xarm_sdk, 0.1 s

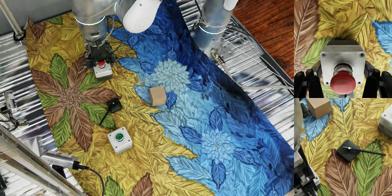R 495 -69 65, 0 0 -100, -98 19 0, 72. Camera 641 545 987, -24 -39 -89, -88 47 4
arm.set_servo_cartesian([495.1, -69.3, 65.2, 179.9, 0.0, -101.0])
arm.set_gripper_position(674)

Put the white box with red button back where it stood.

arm.set_servo_cartesian([498.1, -65.8, 66.1, 180.1, 0.0, -100.8])
arm.set_gripper_position(303)
